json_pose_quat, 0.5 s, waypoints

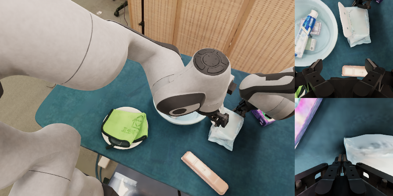R 588 -187 25, 2 29 -96, -99 12 1, 1. L 380 -50 220, 21 -14 -97, -28 -96 8, 85. Camera 6 -4 823, 50 23 -83, 41 -91 0
{"right": {"position": [0.588, -0.187, 0.025], "rotation": [0.106, -0.656, 0.740, 0.102], "gripper": 0.001}, "left": {"position": [0.380, -0.050, 0.220], "rotation": [0.056, 0.982, -0.136, 0.116], "gripper": 0.085}}

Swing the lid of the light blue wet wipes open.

{"right": {"position": [0.569, -0.204, 0.027], "rotation": [0.105, -0.656, 0.740, 0.101], "gripper": 0.000}, "left": {"rotation": [0.057, 0.982, -0.136, 0.116]}}
